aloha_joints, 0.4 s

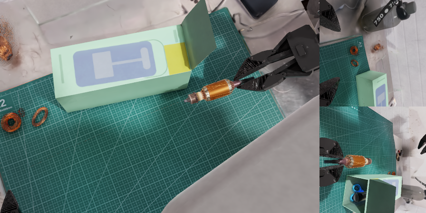R joints 11 -40 -2 -109 -10 5 81, 314 -169 102, 0 87 -50, 100 -1 -1, 13. L joints 57 8 49 -160 27 48 -33, 266 341 184, 78 -21 -59, -27 -96 -1, 92. Camera 152 64 826, 23 -8 -97, -33 -94 0
[0.993, 0.132, 0.857, -2.798, 0.471, 0.836, -0.579, 1.00, 0.193, -0.694, -0.028, -1.894, -0.173, 0.084, 1.419, 0.14]

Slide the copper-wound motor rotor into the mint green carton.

[0.993, 0.132, 0.857, -2.798, 0.471, 0.836, -0.579, 1.00, 0.131, -0.696, -0.045, -1.732, -0.186, 0.002, 1.450, 0.00]
